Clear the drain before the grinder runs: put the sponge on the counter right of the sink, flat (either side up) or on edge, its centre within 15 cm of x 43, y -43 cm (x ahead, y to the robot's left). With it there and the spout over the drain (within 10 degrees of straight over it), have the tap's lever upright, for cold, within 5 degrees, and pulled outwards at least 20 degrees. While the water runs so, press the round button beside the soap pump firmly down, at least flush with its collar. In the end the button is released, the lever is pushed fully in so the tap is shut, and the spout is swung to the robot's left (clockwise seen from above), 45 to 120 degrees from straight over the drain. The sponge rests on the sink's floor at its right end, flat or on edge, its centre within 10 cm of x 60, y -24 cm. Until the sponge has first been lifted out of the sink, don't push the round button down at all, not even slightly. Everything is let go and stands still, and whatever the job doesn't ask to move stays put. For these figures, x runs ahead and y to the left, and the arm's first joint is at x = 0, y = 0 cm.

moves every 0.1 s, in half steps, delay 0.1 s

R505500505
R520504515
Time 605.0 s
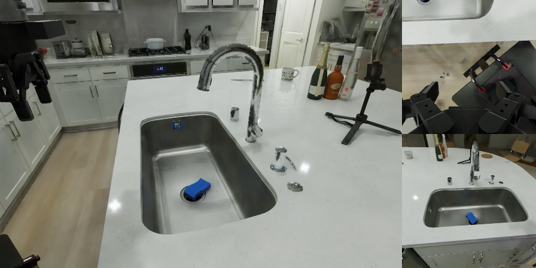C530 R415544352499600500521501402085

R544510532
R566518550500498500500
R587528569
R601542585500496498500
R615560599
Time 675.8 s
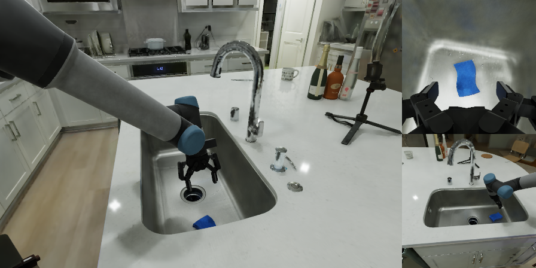C530 R498632390518590460409500459085

hold
hold
hold
hold
hold
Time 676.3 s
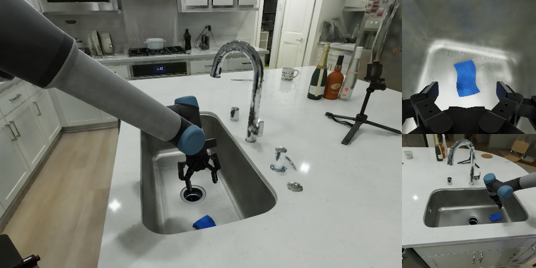C530 R498632390518590460409500459085

done
